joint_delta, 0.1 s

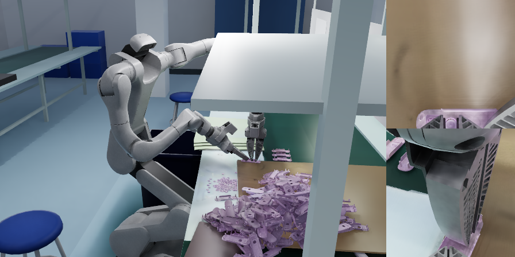R joints -59 -5 -57 -116 44 -61 -45, 277 242 25, 59 49 -64, 64 -77 0, 0. L joints -39 52 131 -111 -51 55 -36, 314 253 23, 0 0 -100, -97 -23 0, 10. Base. Camera 818 -1413 809, -42 84 -34, 89 45 0

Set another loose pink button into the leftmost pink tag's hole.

L500500500501499500500515 B500500500
